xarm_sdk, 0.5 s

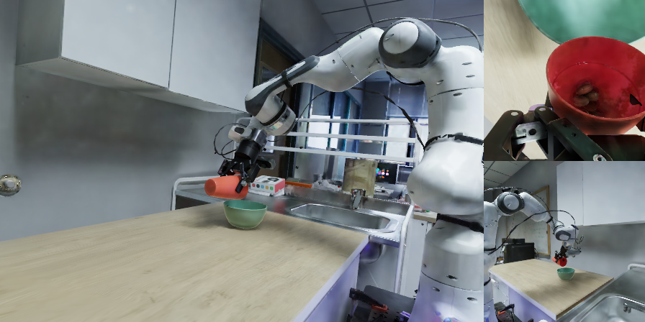R 581 12 131, 6 55 -83, -99 12 0, 72. Camera 79 737 269, 54 -84 -5, -84 -54 9
arm.set_servo_cartesian([581.1, 12.3, 131.4, 179.9, 33.7, -96.8])
arm.set_gripper_position(699)

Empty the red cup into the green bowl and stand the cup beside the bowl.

arm.set_servo_cartesian([573.9, -2.6, 128.5, 180.1, 48.6, -96.6])
arm.set_gripper_position(310)
